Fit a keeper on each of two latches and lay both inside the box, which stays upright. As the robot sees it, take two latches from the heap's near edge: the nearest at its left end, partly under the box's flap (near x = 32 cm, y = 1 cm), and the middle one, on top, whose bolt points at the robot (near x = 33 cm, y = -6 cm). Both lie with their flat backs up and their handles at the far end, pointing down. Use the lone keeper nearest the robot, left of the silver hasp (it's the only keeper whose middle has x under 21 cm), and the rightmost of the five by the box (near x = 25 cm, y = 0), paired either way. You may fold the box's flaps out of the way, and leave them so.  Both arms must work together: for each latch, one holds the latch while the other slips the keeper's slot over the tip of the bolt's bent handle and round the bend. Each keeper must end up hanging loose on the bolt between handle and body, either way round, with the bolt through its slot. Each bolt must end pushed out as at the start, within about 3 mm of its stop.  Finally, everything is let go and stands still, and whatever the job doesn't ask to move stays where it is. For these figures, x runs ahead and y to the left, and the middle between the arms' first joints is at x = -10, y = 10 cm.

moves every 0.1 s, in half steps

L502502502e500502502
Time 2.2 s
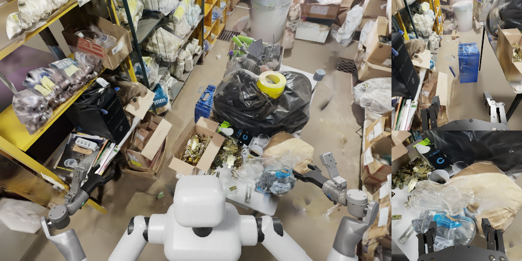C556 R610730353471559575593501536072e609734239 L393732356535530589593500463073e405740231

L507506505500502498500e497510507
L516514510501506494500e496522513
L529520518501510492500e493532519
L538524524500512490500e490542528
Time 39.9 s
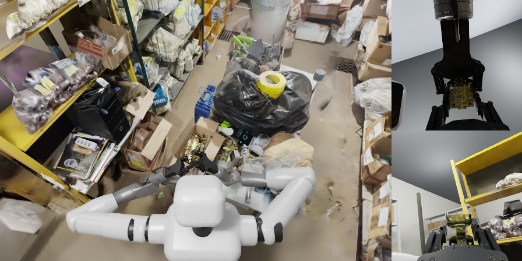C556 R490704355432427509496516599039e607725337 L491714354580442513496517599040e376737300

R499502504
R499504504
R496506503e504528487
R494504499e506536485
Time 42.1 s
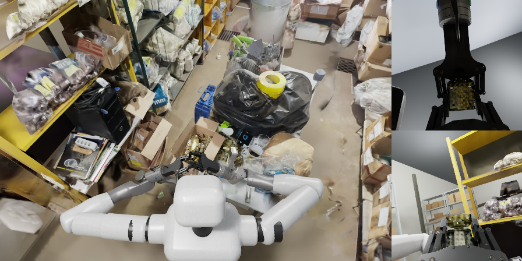C556 R487708356419442508497518598039e615730328 L491715355587452512496517598040e374731298

R497498496502496486490 L498498498500502510490
R500498498502496488490 L498498498499502508490
R500498498502498488490 L498498500501502508490
R500500498501500494490
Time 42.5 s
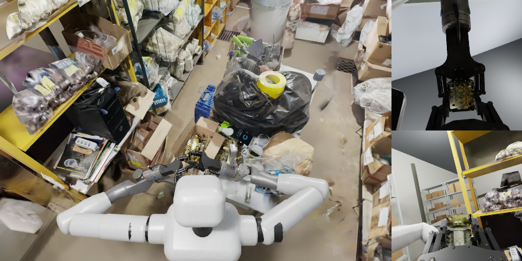C556 R486708356414449506497517598039e617726326 L491715354590457510497517598040e373728296

hold
hold
hold
R500500498499498492490 L496502501499500506490
R498500498500498486490 L496502501498500512490
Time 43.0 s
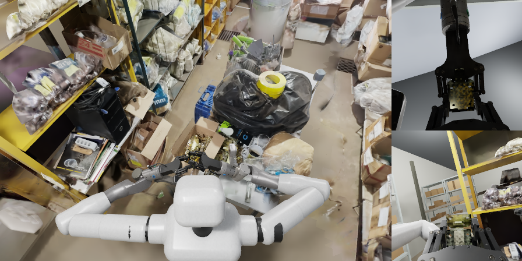C556 R486708356412453506497518598039e618725325 L491716354591460510497518598040e373726295

R500498498503496481490 L496498501500502514490
R500498498503496481490 L496498501500502512490
R502498500503496481490 L496498499500502512490
R502498498501496480490 L496498499500502514490
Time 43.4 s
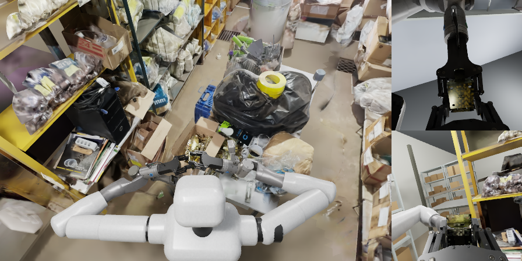C556 R486709355406465503496518598039e620720321 L490716354595469509496518598040e372721293

R502498500503498479490 L496496501502502514490
R502498500503498479490 L496496501502502514490
R502498500503496479490 L496498501500502514490
R502500500503496481490 L496496501500502512490
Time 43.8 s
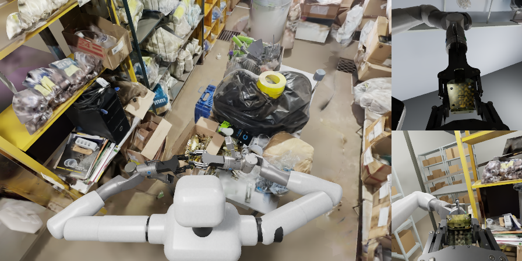C556 R486709355402479500496518598039e622716318 L489716354597479507497518598040e372718291

R500498502502498489490 L498496500501502506490
R500500502 L498496502
hold
hold
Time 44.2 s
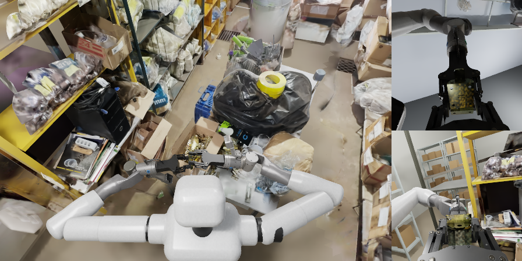C556 R486708355402482499496517598039e622715318 L489716354598480506497517598040e372718290

hold
R502502502500500500514
R500502502500500500510
R500502502500500498508
L502504498
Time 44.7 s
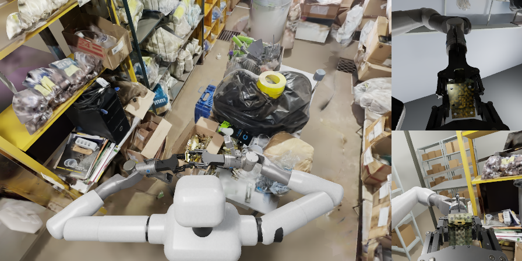C556 R486709355402482499496517598048e622715318 L489715355598480507497517599040e372718291

L502504498
L502504498
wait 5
R502500500502502502500e502500498
R504498501508502501500e501498496
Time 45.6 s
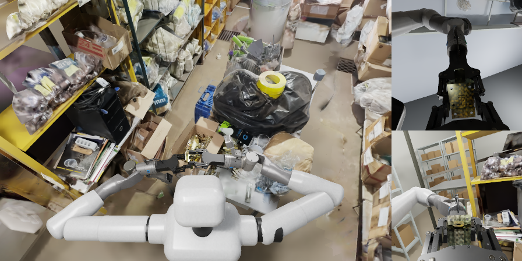C556 R486709355402482500497516599048e622715317 L489715355598480507497517598040e372718291

R508498499516502499500e503496493
R512496500526502498500e504492489
R518498501534504497500e506490487
R522498500540504498500e507488483
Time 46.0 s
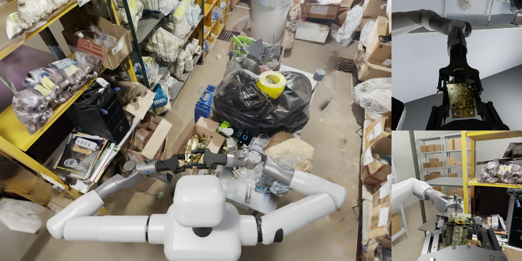C556 R489708355401484498499496600048e623713315 L489715354598480507497517598040e372718291

R526500498546502497500e507488481
R528506496550500494500e507488479
R531512493555500491500e508488476
R535520490559498489500e510488472
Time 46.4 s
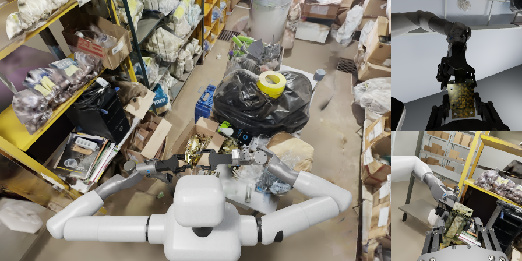C556 R495711353401492493497459591048e625711311 L489715354598480507497517598040e372718291

R537528488560494484500e510490472
R541538489560494482500e509492470
R545546491560492480500e509492468
R552556494559490474500e509494468
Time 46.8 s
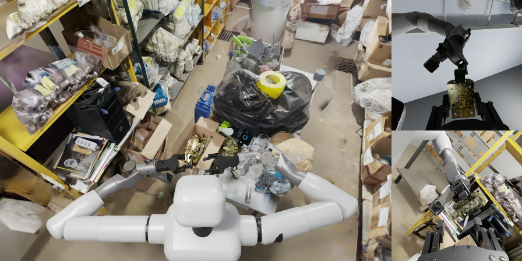C556 R503720350401511487483425564048e627709305 L489715354598480507497517598040e372718291

R557564499558490470500e507498468
R563570504554490471500e507500468
R568574507550488468500e507502470
R573574515547488466500e506504473
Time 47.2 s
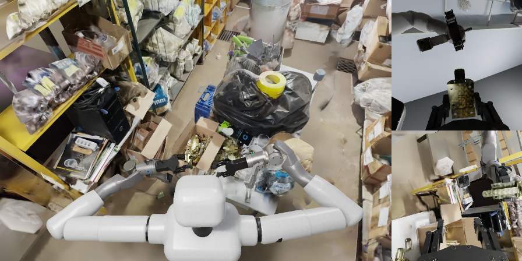C556 R516736351409539488460414530048e628710299 L489715354598480507497517598040e372718291

R578570518543488465500e504504473
R580568522537490466500e504506475
R579562524533492466500e504508475
R576556522529494469500e502508477
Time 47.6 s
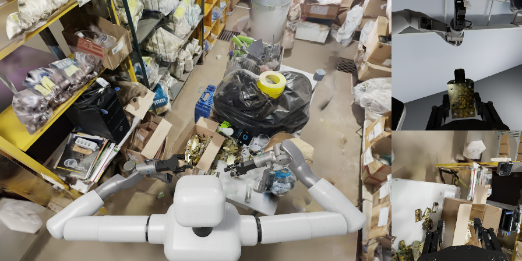C556 R533750356422563496437422504048e629711294 L489715354598480507497517598040e372718291

R572548521524494472500e503506481
R564538518518494475500e502506486
R553530516515496479500e500504490
R540520512510496486500e501504492
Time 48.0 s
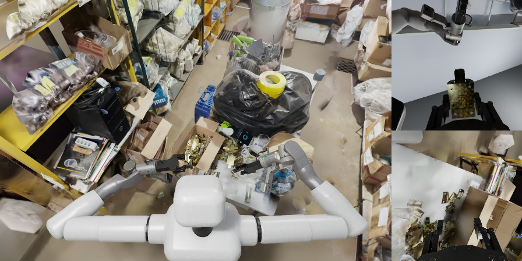C556 R545757359434575502425434492048e629712291 L489715354598480507497517598040e372718291

R523512506505498491500e501502496
R511506502e500502498
hold
hold
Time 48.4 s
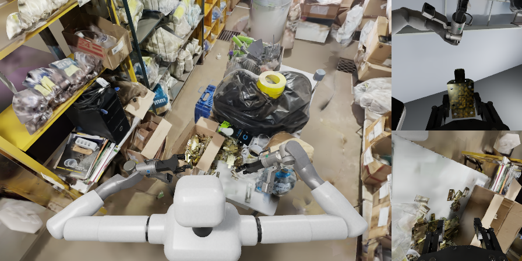C556 R547758360436577503424436491048e629712291 L489715354598480507497517598040e372718291

hold
hold
L501498506498498500490e500498498
L502492522494492499490e500502502
L505486544487484496490e501508506
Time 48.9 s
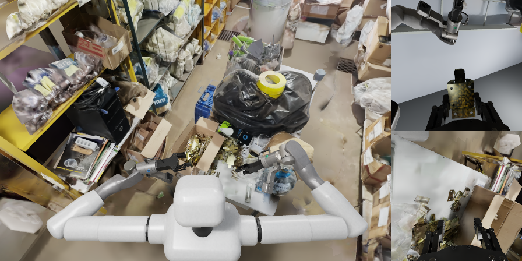C556 R547758360436577503423436491048e629712291 L489715358597480512493521598040e372718291

L508484562481480495490e500514514
L512486573475476498490e502518522
L513494579472476500490e502514528
L518504574470478505490e503510534
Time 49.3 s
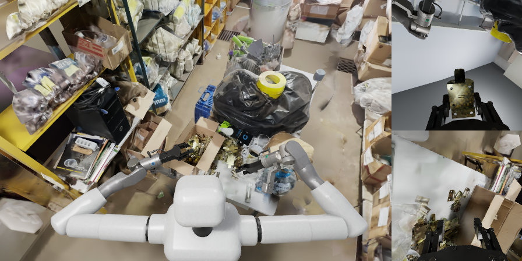C556 R547758360436577503423436491048e629712291 L492714374593484532476540589040e373722296

L521516570469478509490e506504539
L524528559468480515490e507498541
L525540545469484521490e507494541
L523546531474486525490e509488541
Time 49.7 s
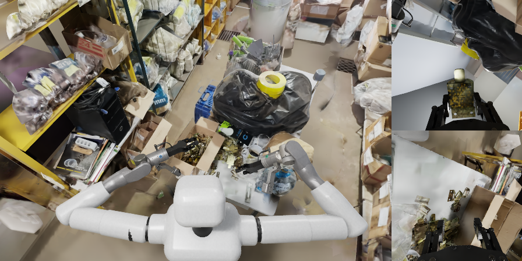C556 R547758360436577503423436491048e629712291 L496723386588505548458555572040e374721304

L519548519478488526490e508482537
L514548510480492527490e509478531
L507540505484494525490e508480525
L501528504491496520490e505482517
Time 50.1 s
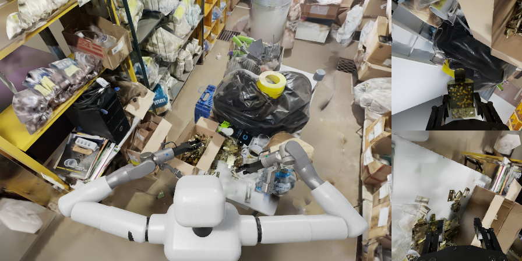C556 R547758360436577503423436491048e629712291 L498733388582527551444556561040e375718309

L498516502496498511490e504488510
L498504502e501494504
hold
hold
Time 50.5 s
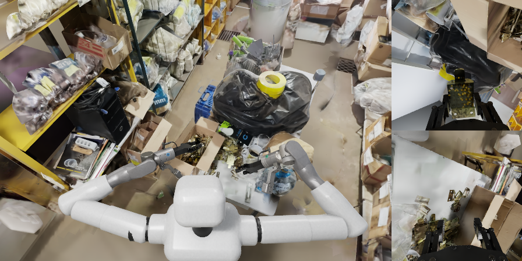C556 R547758360436577503423436491048e629712291 L498734388581531551442555560040e376717311

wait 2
L501498508498496500490e503498508
L506500527494490499490e510494525
L513502553488484498490e520486549
L518512574480476499490e534478572
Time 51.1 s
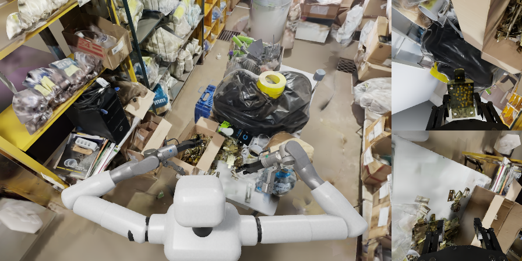C556 R547758360436577503423436491048e629712291 L499736395576534555437560549040e379715318

L522524586474468502490e548466587
L522542588469462507490e564454595
L515560581462458516490e580442595
L507572566460454527490e595432588
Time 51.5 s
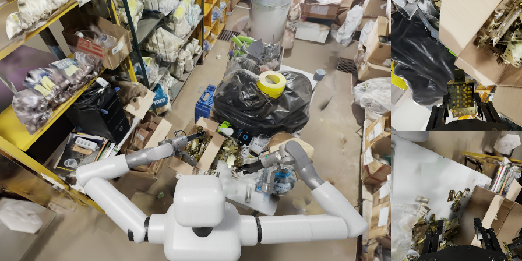C556 R547758360436577503423436491048e629712291 L502745410559552563425564518040e390707334

L493572546461450533490e608424578
L479566522464448538490e615420561
L465554499466448540490e618420544
L462536480470450539490e616426526
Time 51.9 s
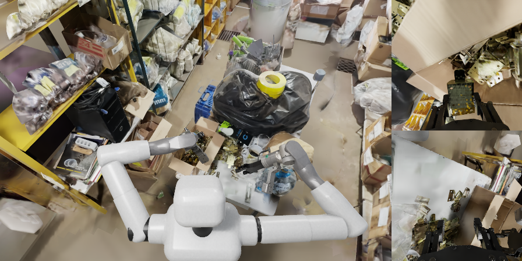C556 R547758360436577503423436491048e629712291 L496761413512582555414537465040e414690347

L461518470475452536490e605436513
L466506467483460531490e592450504
L475498472489470522490e568462497
L485496482494482513490e540478498
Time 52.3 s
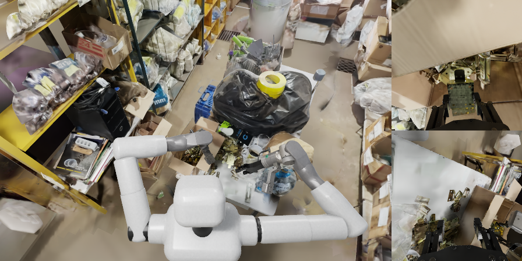C556 R547758360436577503423436491048e629712291 L490763406483588544421514440040e430681348

L493494497499492506490e518492499
hold
hold
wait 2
L498512502
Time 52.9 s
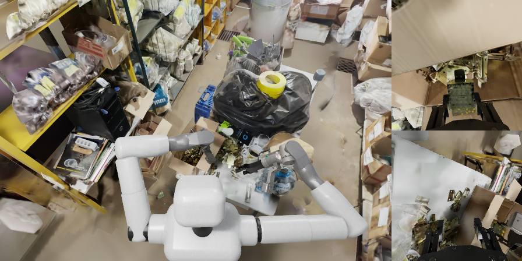C556 R547758360436577503423436491048e629712291 L489763406480588543423513438040e433680348

L496524503
L496530501
L497532496e517484493
L499532496e523478490
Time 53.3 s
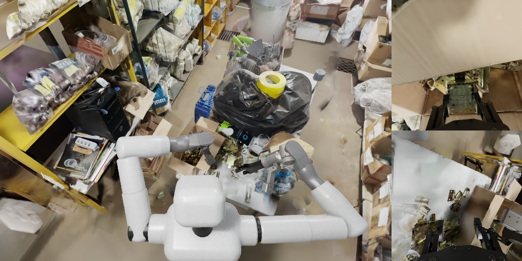C556 R547758360436577503423436491048e629712291 L489769406481588543423513438040e434680349

L496522501
L498520500
L502518498
L501516496e513490494
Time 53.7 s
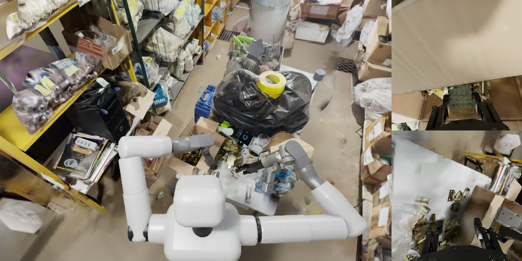C556 R547758360436577503423436491048e629712291 L489772407480588543423513438040e436679348

L502510498500502498514e511486492
L498500500500502500509
L498500498498500500508
hold
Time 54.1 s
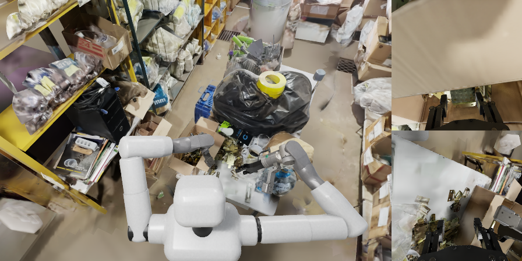C556 R547758360436577503423436491048e629712291 L489772407481588543422513438047e437678347

hold
hold
L501492494
L503480491
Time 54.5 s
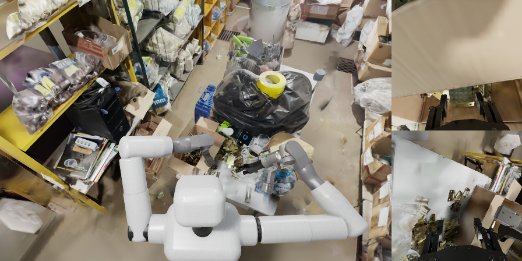C556 R547758360436577503423436491048e629712291 L489772406480588542423513438047e437677347

L505470495
L506468497
L504474499e507474481
L502472500e509472478
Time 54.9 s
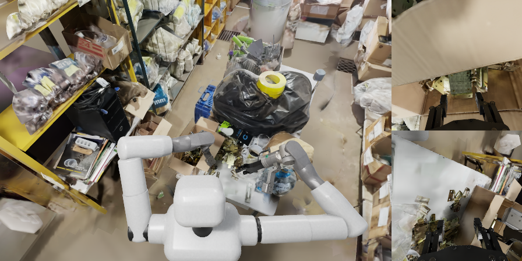C556 R547758360436577503423436491048e629712291 L489767405481589542423512438047e437674345

L501466504
L503470504
L504470501
L504468501
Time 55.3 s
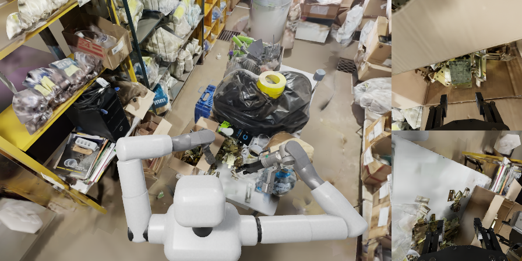C556 R547758360436577503423436491048e629712291 L489761405480589542423512438047e438670342

L502470502e507476479
L502482502e508482485
L501490506
L501498504
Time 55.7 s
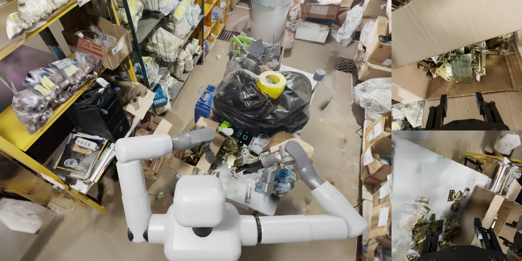C556 R547758360436577503423436491048e629712291 L489758405481589542423513438047e440668340

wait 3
L551492490500514498500e522498500
L661480456491544495500e571498501
L745474408485566492500e611502498
L710480406487556494500e596506495
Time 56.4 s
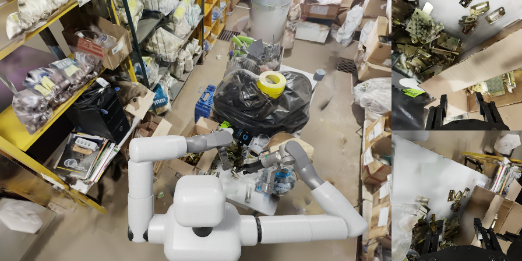C556 R547758360436577503423436491048e629712291 L521755394496592540408512464047e451668339

L599494448493526497500e546506497
L522498488498506498500
hold
hold
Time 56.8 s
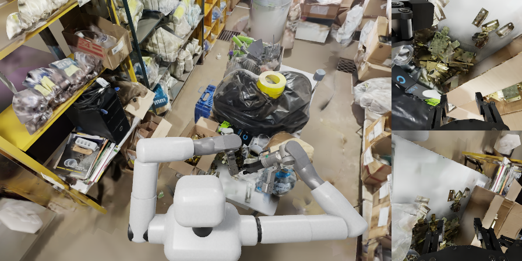C556 R547758360436577503423436491048e629712291 L528754390499592538405512470047e456669340

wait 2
L508506497498506500500e499508508
L527520494492520499500e496526525
L547536490485536496500e489554546
L557550489483548493500e482578562
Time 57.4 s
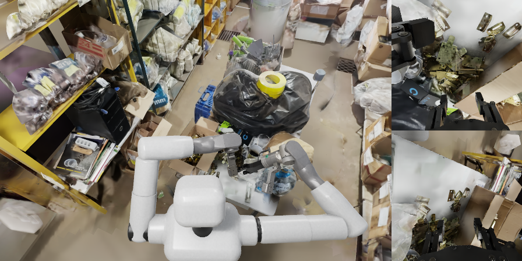C556 R547758360436577503423436491048e629712291 L535759389507594533401511489047e455676345

L557560487480554491500e478600566
L549566488480552489500e478612562
L533568493482546491500e478616552
L518566497487538492500e480610538
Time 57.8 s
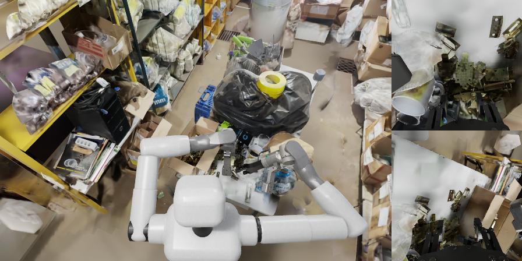C556 R547758360436577503423436491048e629712291 L543771388521596518404517523047e451696356

L506558499489528494500e484590525
L500538500493516497500e490556514
L500516500496506499500e497524505
hold
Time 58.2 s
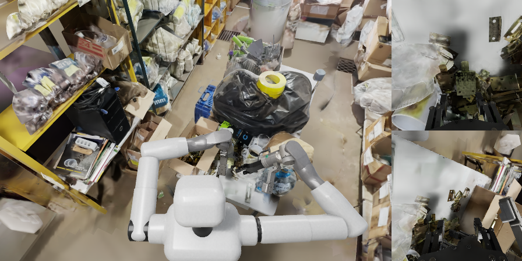C556 R547758360436577503423436491048e629712291 L543777388525596511407520532047e449707359

hold
hold
hold
L503510506
L504520512502502500500
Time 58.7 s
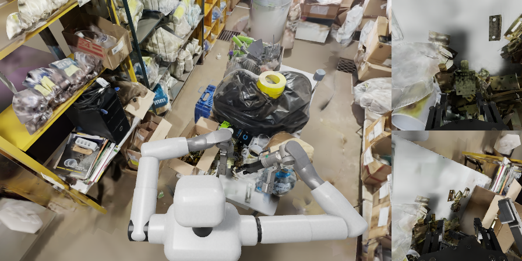C556 R547758360436577503423436491048e629712291 L543778389525596511408520532047e449707359

L504522512
L504524510502502502500e512488498
L504526512e514488498
L500520514504502501500
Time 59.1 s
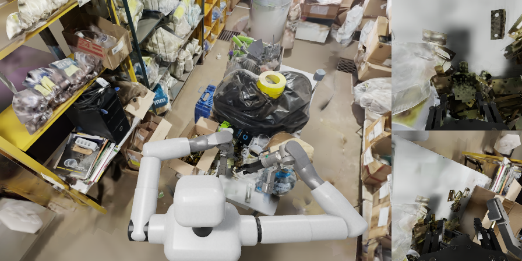C556 R547758360436577503423436491048e629712291 L544783392525596512408520534047e451707359

L498520514
L498526511
L497520507
L501516504
